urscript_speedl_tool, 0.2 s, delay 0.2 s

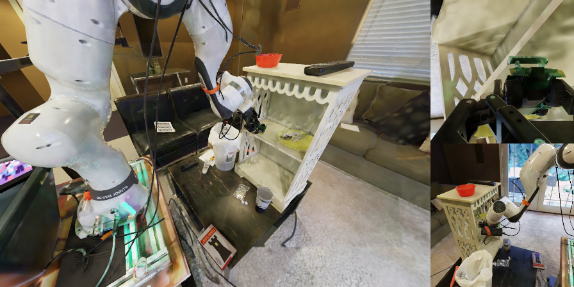R 226 382 663, 62 79 3, 33 -30 89, 60. Camera 829, -1 59 81, 100 2 0

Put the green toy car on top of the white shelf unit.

speedl(in_tool([-0.032, -0.029, -0.105, -0.02, 0.01, -0.05]), a=5)
rq_move(193)
